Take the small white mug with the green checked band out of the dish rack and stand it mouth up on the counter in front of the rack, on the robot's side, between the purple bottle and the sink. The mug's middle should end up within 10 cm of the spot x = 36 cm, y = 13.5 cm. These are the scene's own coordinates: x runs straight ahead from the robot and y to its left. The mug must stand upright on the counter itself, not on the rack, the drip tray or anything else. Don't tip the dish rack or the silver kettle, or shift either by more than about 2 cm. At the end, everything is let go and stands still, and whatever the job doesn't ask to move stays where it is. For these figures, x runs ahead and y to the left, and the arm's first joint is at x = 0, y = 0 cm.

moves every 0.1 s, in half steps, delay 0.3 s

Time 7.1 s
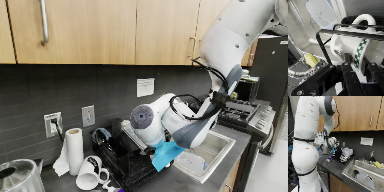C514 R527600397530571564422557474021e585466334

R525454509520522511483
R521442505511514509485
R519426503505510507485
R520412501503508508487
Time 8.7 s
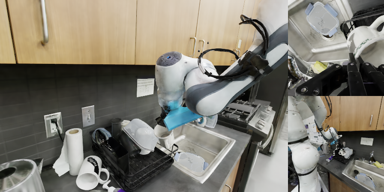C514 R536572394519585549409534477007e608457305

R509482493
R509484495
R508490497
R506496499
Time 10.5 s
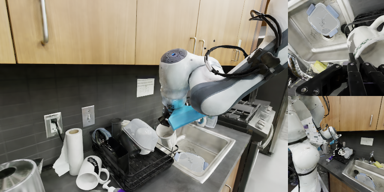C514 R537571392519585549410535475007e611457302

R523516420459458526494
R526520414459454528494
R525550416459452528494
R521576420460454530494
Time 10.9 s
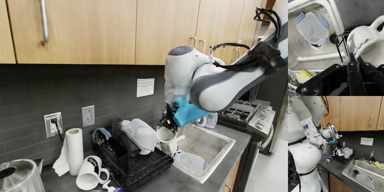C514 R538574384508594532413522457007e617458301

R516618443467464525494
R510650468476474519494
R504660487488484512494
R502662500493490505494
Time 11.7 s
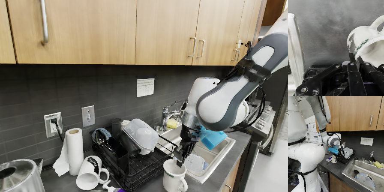C514 R541605369483599499429487430007e612458317

R499518520
R501510518
R502508516
R504508514
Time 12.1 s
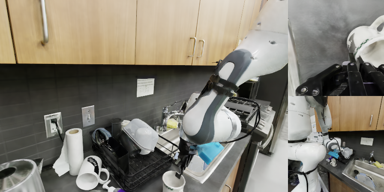C514 R541613369485599499430489429007e599459322

R504506512506502501494
R506504511506502501494
R505504509
R505504509
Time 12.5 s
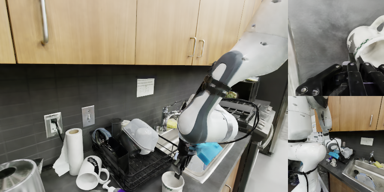C514 R541614370485599499430488429007e597460323

R507504509
R507504507
R506504503
R506504501
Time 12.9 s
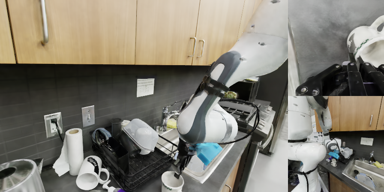C514 R541614371484599500430489429007e596460323

R506502499
R506502497
R506504497
R506502497
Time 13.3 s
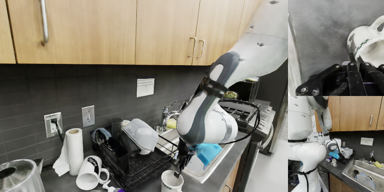C514 R541614371484599501430490430007e596460323

R506502497
R506502497
R506502497
R506502497
R504502499500500498529
R502500500500500498529
R502496500500500498529
R500492500500502498525
R500470502498502500514
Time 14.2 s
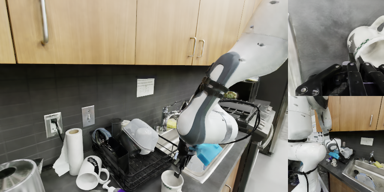C514 R541614371484599502430490429011e596460323

R500448502498504500505
R498414502496504503526
R498388500494504503527
R496378501495504505540
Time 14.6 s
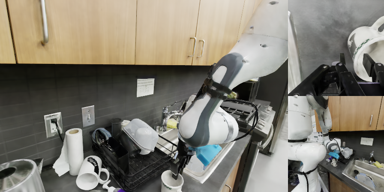C514 R540614372486599503431492428036e597460323

R496378503497506505540
R498412500498504502530
R504444497498504500520
R508472497497504496511
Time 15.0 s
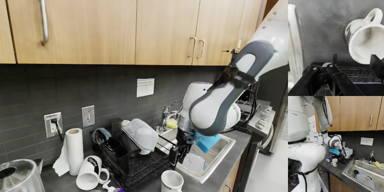C514 R539602373485599502431491428064e609458319

R512486496497504494500
R512490498497504494500
R510490501
R506488503
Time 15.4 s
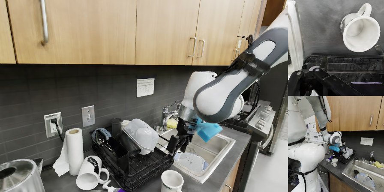C514 R538594373483598502431489428089e618457315

R502488502
R500492502
R500496500
hold
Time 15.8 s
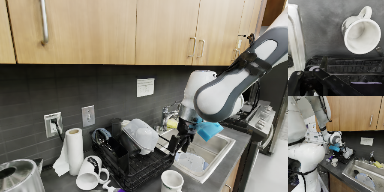C514 R539594373485599501430490430089e619457314

hold
hold
hold
hold
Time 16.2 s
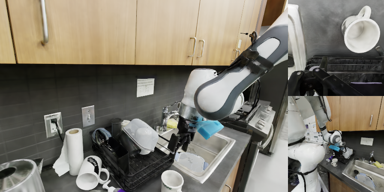C514 R539593373485599501429490430089e619457314

hold
hold
hold
hold
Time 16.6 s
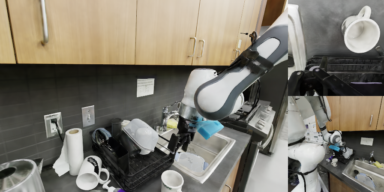C514 R539593373485599501429490430089e619457314

hold
hold
hold
hold
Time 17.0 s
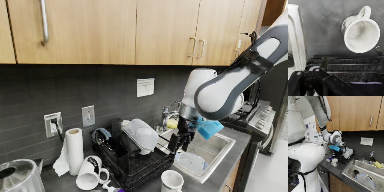C514 R539593373485599501429490430089e619457314

hold
hold
hold
hold
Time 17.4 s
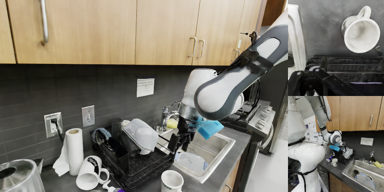C514 R539593373485599501429490430089e619457314

done
